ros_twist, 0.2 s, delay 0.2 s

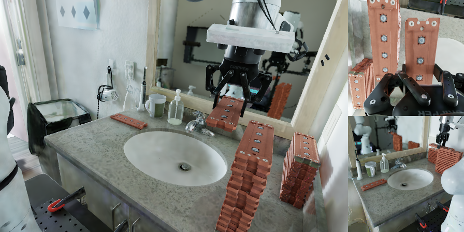R 386 -282 261, 3 2 -100, -11 99 2, 61. Camera -44 -374 401, 81 45 -38, 52 -85 11

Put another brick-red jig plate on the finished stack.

twist: {linear: {x: -0.028, y: -0.076, z: -0.063}, angular: {x: 0.00, y: 0.00, z: 0.00}}
gripper: {position: 0.021}
